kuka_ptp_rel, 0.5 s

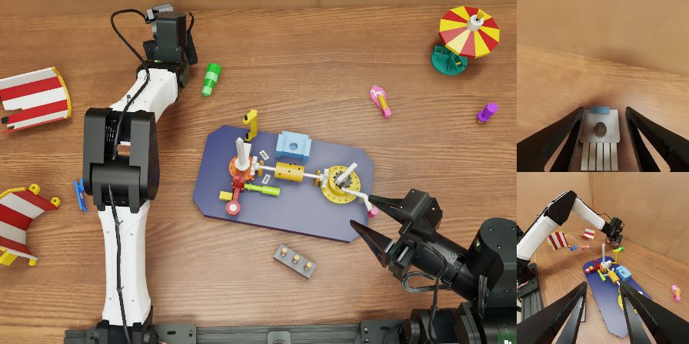R joints 1 22 30 -34 -46 -18, 182 -126 254, 61 73 -30, 76 -65 -2, 44. L joints -7 144 106 -3 -17 -14, 645 230 32, 75 21 -63, 27 -96 0, 57. Camera 30 36 886, 33 -1 -94, -2 -100 0

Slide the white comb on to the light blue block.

R: GRIP(43.8)
L: PTP_REL {A1 0.07, A2 1.47, A3 1.86, A4 -0.40, A5 0.06, A6 0.05}
L: GRIP(57.9)
